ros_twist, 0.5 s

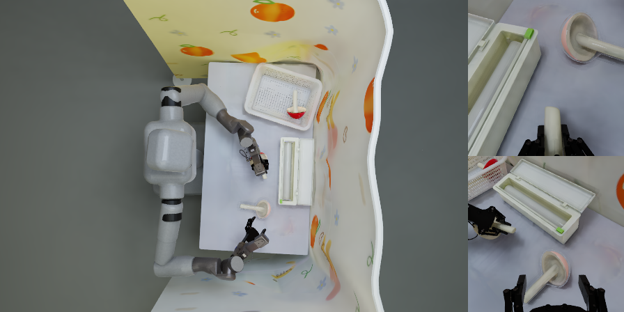R 370 -333 229, 47 56 -68, 63 -75 -19, 70. L 405 -90 72, 32 -66 -68, -93 -34 -12, 21. Camera 280 -67 1999, -1 3 -100, 100 -1 -1

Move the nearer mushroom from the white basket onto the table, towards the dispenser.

right_twist: {linear: {x: 0.000, y: 0.000, z: 0.000}, angular: {x: 0.00, y: 0.00, z: 0.00}}
right_gripper: {position: 0.070}
left_twist: {linear: {x: 0.003, y: 0.000, z: -0.037}, angular: {x: 0.00, y: 0.00, z: 0.00}}
left_gripper: {position: 0.000}
